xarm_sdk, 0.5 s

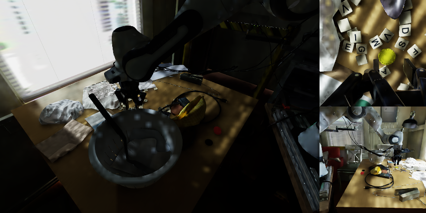R 737 -33 40, 2 1 -100, -100 -5 -2, 43. Camera 479 472 530, 18 -73 -65, -97 -25 1
arm.set_servo_cartesian([737.2, -33.2, 40.0, -179.0, 0.6, -87.2])
arm.set_gripper_position(413)

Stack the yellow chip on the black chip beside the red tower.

arm.set_servo_cartesian([738.8, -36.6, 28.4, -180.3, 0.1, -87.1])
